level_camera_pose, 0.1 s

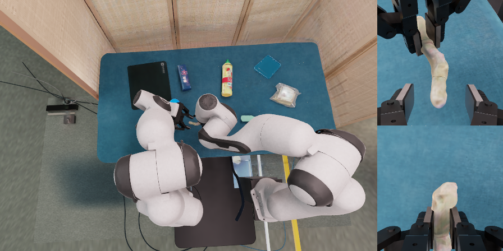R 68 1067 258, -1 100 0, 24 0 -97, 14. L -2 1073 259, 68 71 -17, -25 0 -97, 47. Camera 1183, 0 98 22, 100 0 0
R517767315499600500524500403014 L499768315568571483475500403047

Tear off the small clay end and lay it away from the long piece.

R517767315500600500524500403000 L501770314568571483475500403042
